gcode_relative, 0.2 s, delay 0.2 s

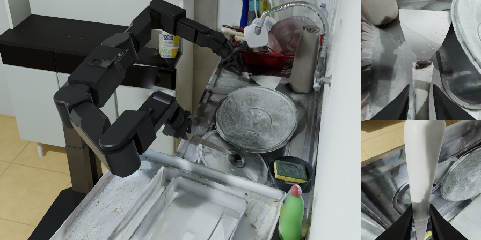R 466 -91 118, 29 43 -85, 23 84 50, 24. L 560 440 92, 68 -8 -73, -12 -99 0, 33. Base. Camera 833 -1435 1181, -23 78 -58, 96 28 0

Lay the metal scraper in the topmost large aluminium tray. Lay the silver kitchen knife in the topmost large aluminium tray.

T1 G91 G1 X-0.1 Y-0.4 Z0.0 A0.0 B0.0 C0.0 S0.0
T2 G91 G1 X0.5 Y1.2 Z0.9 A0.1 B-0.3 C0.1 S0.0
